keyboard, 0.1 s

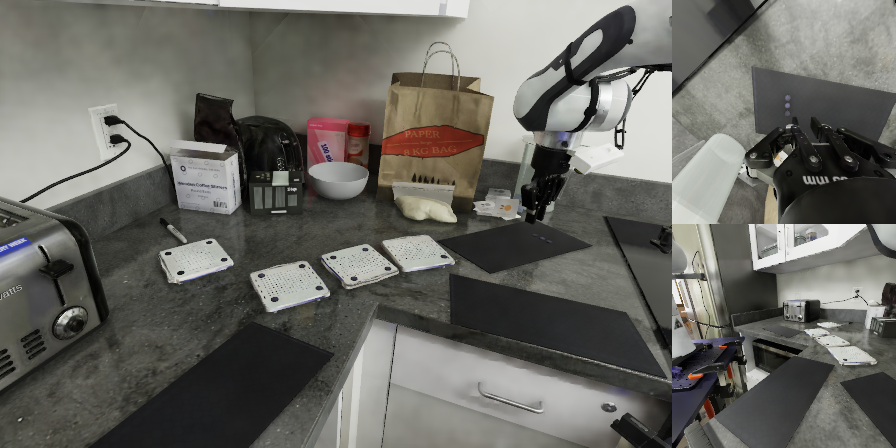R 464 386 811, 2 100 2, -83 3 -56, 28. Camera 447, 1 46 89, 100 -3 0

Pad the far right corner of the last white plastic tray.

> d5 f4 w2 x1
